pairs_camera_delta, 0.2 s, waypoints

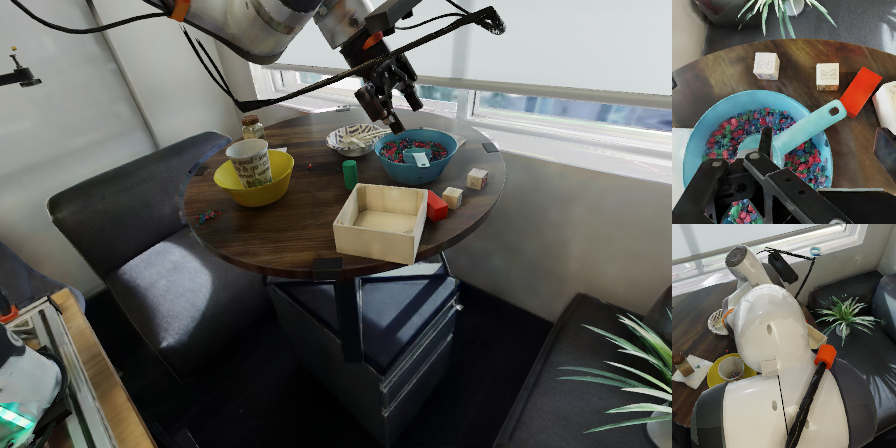R 133 -191 609, 60 72 36, -53 69 -50, 76. Camera 393, -12 -79 -61

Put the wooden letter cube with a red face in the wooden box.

position x=+55 y=+12 z=+16 rotation rx=+4.5 ry=-3.9 rz=+0.9 grip=-26
